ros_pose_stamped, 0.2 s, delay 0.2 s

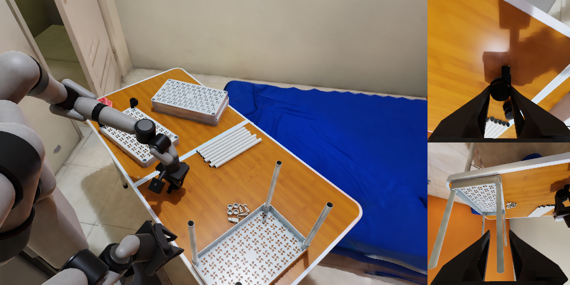R 218 -228 198, 69 -5 -72, 8 100 1, 36. L 353 40 39, 3 -5 -100, -43 90 -6, 36. Camera 134 -507 860, 40 56 -73, 82 -58 0
right_pose: {position: {x: 0.2176, y: -0.2278, z: 0.1976}, orientation: {x: 0.040, y: 0.926, z: -0.013, w: 0.375}}
right_gripper: {position: 0.0358}
left_pose: {position: {x: 0.3530, y: 0.0396, z: 0.0387}, orientation: {x: -0.222, y: 0.975, z: -0.026, w: 0.011}}
left_gripper: {position: 0.0360}

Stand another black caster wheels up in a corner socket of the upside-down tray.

right_pose: {position: {x: 0.2177, y: -0.2280, z: 0.1975}, orientation: {x: 0.040, y: 0.926, z: -0.013, w: 0.375}}
right_gripper: {position: 0.0363}
left_pose: {position: {x: 0.3327, y: 0.0415, z: 0.0397}, orientation: {x: -0.370, y: 0.929, z: -0.026, w: 0.011}}
left_gripper: {position: 0.0000}
